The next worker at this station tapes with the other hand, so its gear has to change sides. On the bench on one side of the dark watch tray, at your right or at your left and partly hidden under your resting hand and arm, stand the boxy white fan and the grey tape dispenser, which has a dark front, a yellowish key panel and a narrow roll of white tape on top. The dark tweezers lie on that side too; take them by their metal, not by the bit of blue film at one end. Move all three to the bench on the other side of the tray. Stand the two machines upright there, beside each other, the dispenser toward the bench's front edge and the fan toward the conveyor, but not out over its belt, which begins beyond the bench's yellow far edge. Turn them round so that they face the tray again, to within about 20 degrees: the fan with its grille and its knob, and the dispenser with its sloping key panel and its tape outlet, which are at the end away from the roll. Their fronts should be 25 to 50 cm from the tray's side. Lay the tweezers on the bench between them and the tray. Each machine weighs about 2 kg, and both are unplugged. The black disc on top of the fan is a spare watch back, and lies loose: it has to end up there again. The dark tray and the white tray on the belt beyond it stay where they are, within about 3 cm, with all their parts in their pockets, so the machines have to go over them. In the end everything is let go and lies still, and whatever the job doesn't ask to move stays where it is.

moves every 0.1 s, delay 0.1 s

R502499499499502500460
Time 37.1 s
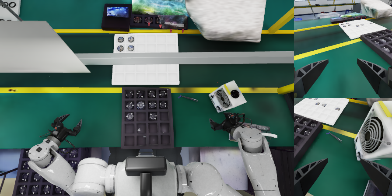C577 R603744275480582553593499536089e608664168 L393745274528559576593502464090e429727172

R504498498498503500460
R508496496497506499463
R511494494497509498482
R512493494496510499493
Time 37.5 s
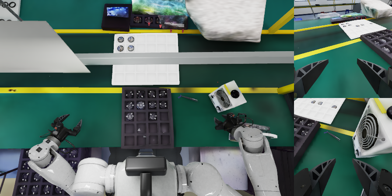C577 R605744274484584551595500530043e608664167 L393745274528559576593502464090e429727172

R510494494496508499500
R511494495497508499500
R511494494496509499500
R512493494496510499500e500488501
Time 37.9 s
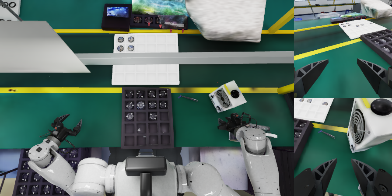C577 R611741271493588547599500516040e607664166 L393745274528559576593502464090e429727172

R510494495497508499500e501483503
R511496493495508499500
R511495492495509500500
R512493494496509500500e501488504
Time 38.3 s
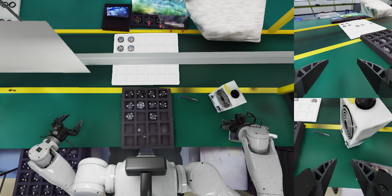C577 R614740268499591542600499504040e607661166 L393745274528559576593502464090e429727172

R512494495496508500500e501482506
R513495493495508500500
R512495493495509500500
R513495494496510500500e501485506
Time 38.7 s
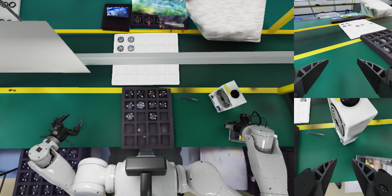C577 R619737266503593536600500492040e607657168 L393745274528559576593502464090e429727172

R511494496497508500500e501479508
R513495493495508500500
R513495493495509501500
R513495493495509501500e500481510
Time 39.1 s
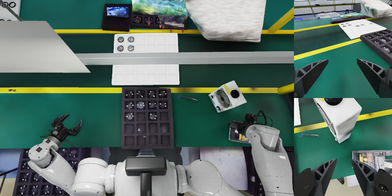C577 R624735264507595530598500479040e608652170 L393745274528559576593502464090e429727172

R512495493496508501500e499475511
R513495493496505500500
R515495493496502501500
R514496494495501501500e501485512
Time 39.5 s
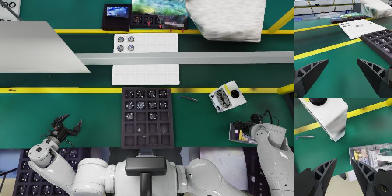C577 R628733261508597524596500470040e608646174 L393745274528559576593502464090e429727172

R515496495495501501500e500480515
R512497495496500501500
R513498495497493500500
R511500497497485501500e502492511
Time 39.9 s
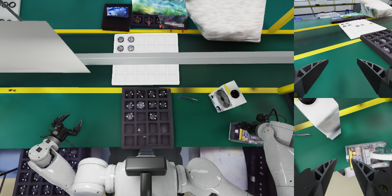C577 R633732259506598519596500472040e608641178 L393745274528559576593502464090e429727172

R512500497496482501500e501485517
R514500497496482500500
R514500497497482500500
R513501498497482500500e499482522
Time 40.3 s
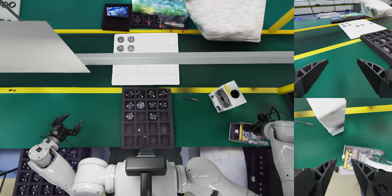C577 R638731258500599515600500501040e609636184 L393745274528559576593502464090e429727172

R512501497496482499500e499483523
R514500495496482499500
R514499497497482499500
R513500497497482499500
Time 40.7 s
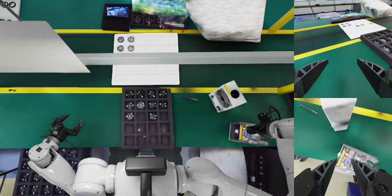C577 R642732258497599511597500525040e609632191 L393745274528559576593502464090e429727172

R512501498497481499500
R513500498497481499500
R512500498497482498500
R512500498497482498500
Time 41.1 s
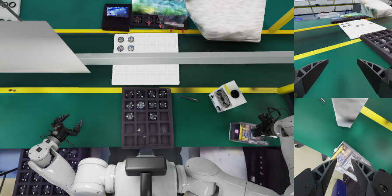C577 R647732257497600506586500551040e610632195 L393745274528559576593502464090e429727172

R511501498497482498500
R512501498497482498500
R512501498497481498500
R512500498498482498500
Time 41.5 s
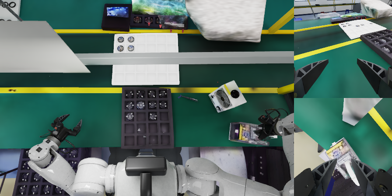C577 R652732256499600502569500572040e610632198 L393745274528559576593502464090e429727172

R507500499499490499500
R507500499499491499500
R508501498498487499500
R507501498498488499500
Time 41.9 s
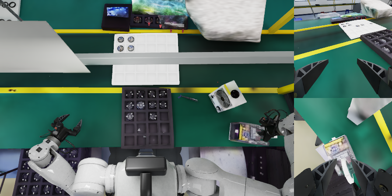C577 R656732256501600500554500584040e611633200 L393745274528559576593502464090e429727172

R506500499499490499500
R507500499499490498500
R507500499499490498500
R505501499500492499500
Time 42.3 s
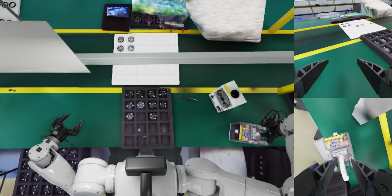C577 R658732255503600498540500592040e611633200 L393745274528559576593502464090e429727172

R505501499500493499500
R505500498499493499500
R505500499500494499500
R504500500500494499500
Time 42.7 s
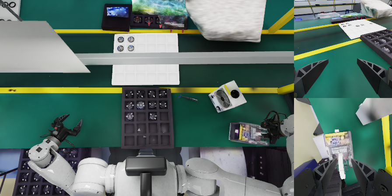C577 R660732255505600499529500596040e611633200 L393745274528559576593502464090e429727172

R504500499499495499500
R504500499500495499500
R503501500500496500500
R502500499500496500500
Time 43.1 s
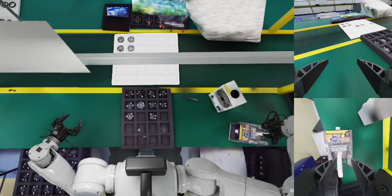C577 R662732255506600499523500597040e611633200 L393745274528559576593502464090e429727172

R503500499500496499500
R504500499500495499500
R503499499499495499500
R504499499500495499500
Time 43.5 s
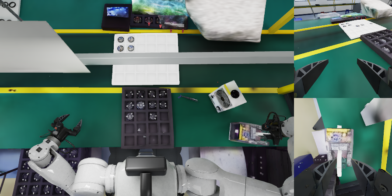C577 R663732255507600499516500599040e611633200 L393745274528559576593502464090e429727172

R503500500500495499500
R504500499500495499500
R503499500500496499500
R502499499
